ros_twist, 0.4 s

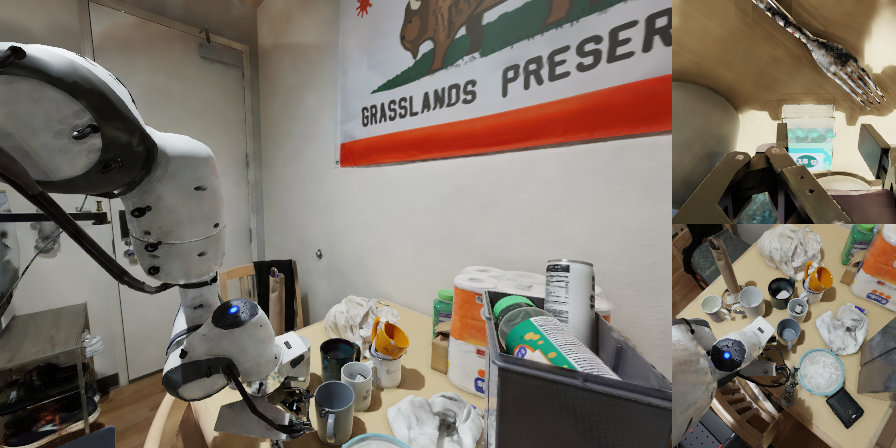R 510 36 29, 37 20 -91, -61 79 -8, 56. Camera 248 -463 534, 62 77 -12, 78 -63 0

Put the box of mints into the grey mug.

twist: {linear: {x: 0.000, y: 0.000, z: -0.001}, angular: {x: 0.00, y: -0.01, z: 0.00}}
gripper: {position: 0.055}
